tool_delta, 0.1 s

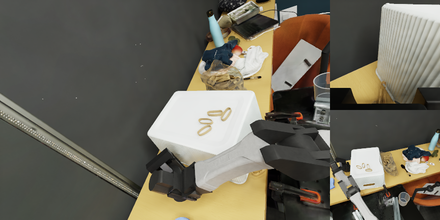R -261 559 350, -39 29 88, 91 -6 42, 31. Camera 582, -32 58 75, 88 48 0

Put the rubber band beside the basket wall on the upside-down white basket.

R491496511502500498499
